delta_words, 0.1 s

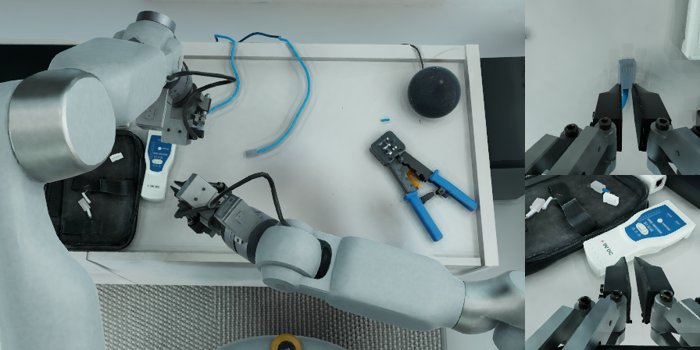R -155 1032 263, -65 57 50, 61 -1 80, 9. L -120 1064 395, 15 99 1, -97 14 17, 11. Camera 1091, 0 96 27, 100 0 0

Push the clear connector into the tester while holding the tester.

R left 30 down 10 near 1 ccw 2 close 1 L left 2 up 1 away 2 tipaway 3 tipleft 3 close 11
